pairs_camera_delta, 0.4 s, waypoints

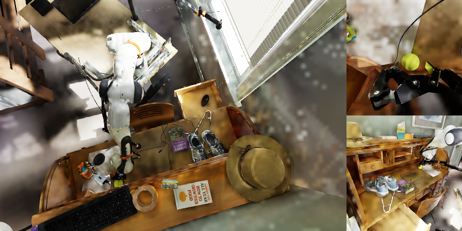R -376 446 1353, 7 62 78, 99 -16 4, 88. Camera 1642, 0 -18 -98

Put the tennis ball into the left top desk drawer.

position x=+2 y=+26 z=+26 rotation rx=+0.1 ry=+0.4 rz=+0.6 grip=-4
